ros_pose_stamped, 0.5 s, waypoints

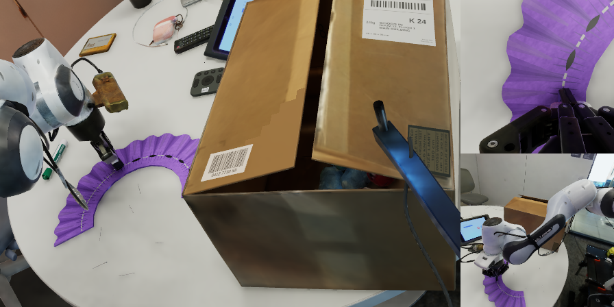R 674 319 21, 0 -1 -100, -71 -70 1, 1. Camera -4 -561 871, 56 48 -67, 31 -88 -36
pose: {position: {x: 0.6741, y: 0.3189, z: 0.0214}, orientation: {x: 0.923, y: -0.386, z: 0.000, w: 0.004}}
gripper: {position: 0.0012}

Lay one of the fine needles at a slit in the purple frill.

pose: {position: {x: 0.6745, y: 0.3213, z: 0.0190}, orientation: {x: 0.922, y: -0.386, z: -0.003, w: 0.002}}
gripper: {position: 0.0000}
